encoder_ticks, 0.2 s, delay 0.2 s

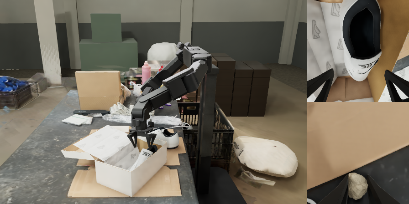R joints -46 2 80 -75 -47 -11 61, 409 143 13, 20 35 -91, 87 -50 0, 28. L joints 85 -66 -111 55 -68 -41 61, 408 657 146, -4 19 -98, -80 59 14, 85. Camera 484 1844 811, -10 -93 -34, -99 11 0
1519,2068,2962,1194,1515,1921,2745,28,3019,1301,781,2675,1279,1581,2737,85

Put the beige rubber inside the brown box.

1512,2065,2958,1186,1513,1916,2767,17,3040,1209,854,2849,1296,1432,2640,90
